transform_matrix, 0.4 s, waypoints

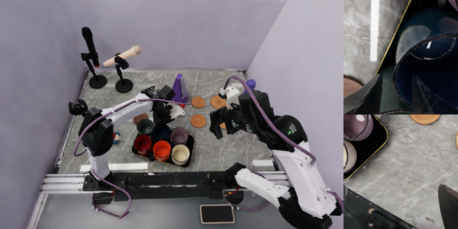R 170 -202 303, 60 36 -71, 51 -86 0, 88. L 278 36 99, 3 -28 -96, -99 -14 1, 30. Camera -124 7 858, 51 -3 -86, -2 -100 2
right matrix: 0.614 0.509 0.603 0.170 0.362 -0.861 0.358 -0.202 0.701 -0.002 -0.713 0.303; gripper: 0.088
left matrix: 0.136 -0.990 0.034 0.278 -0.949 -0.140 -0.281 0.036 0.283 0.006 -0.959 0.099; gripper: 0.030

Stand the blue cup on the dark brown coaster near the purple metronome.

right matrix: 0.614 0.508 0.604 0.169 0.358 -0.861 0.361 -0.203 0.704 -0.006 -0.710 0.304; gripper: 0.089
left matrix: 0.136 -0.990 0.020 0.279 -0.957 -0.137 -0.255 0.038 0.256 0.016 -0.967 0.072
